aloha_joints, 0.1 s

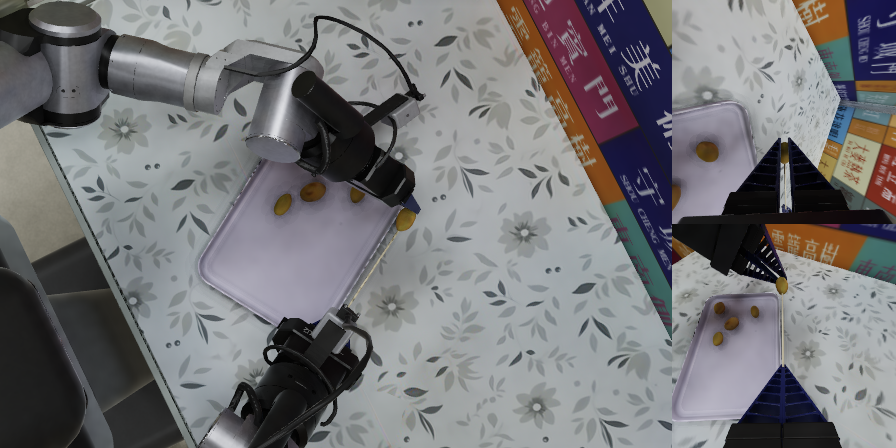R joints 7 -28 18 -133 -21 62 -91, 340 -134 95, 63 36 -69, 50 -87 0, 2. L joints -45 23 -34 -77 55 51 25, 491 -44 99, 40 -59 -71, 35 -61 71, 13. Camera 352 -67 1307, 3 4 -100, 89 -45 1
[-0.793, 0.408, -0.601, -1.351, 0.956, 0.897, 0.431, 0.12, 0.125, -0.486, 0.310, -2.322, -0.373, 1.085, -1.580, 0.02]

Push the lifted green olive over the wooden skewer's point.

[-0.788, 0.404, -0.607, -1.363, 0.941, 0.897, 0.418, 0.08, 0.119, -0.484, 0.310, -2.325, -0.373, 1.095, -1.577, 0.00]
